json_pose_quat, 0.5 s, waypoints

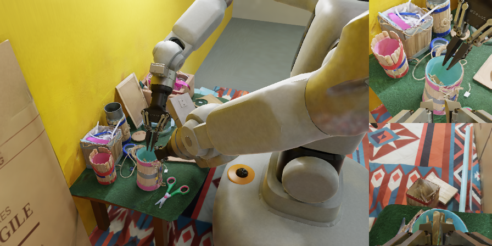R 461 137 148, -6 72 -69, 100 10 1, 10. L 384 228 228, 53 -42 -74, -62 -78 0, 15. Camera 136 758 789, 26 -74 -62, -95 -33 0
{"right": {"position": [0.461, 0.137, 0.148], "rotation": [0.288, -0.615, -0.682, -0.270], "gripper": 0.010}, "left": {"position": [0.384, 0.228, 0.228], "rotation": [0.120, 0.879, -0.307, 0.343], "gripper": 0.015}}

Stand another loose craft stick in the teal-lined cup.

{"right": {"position": [0.461, 0.132, 0.133], "rotation": [0.259, -0.611, -0.714, -0.223]}, "left": {"rotation": [0.119, 0.879, -0.308, 0.343]}}
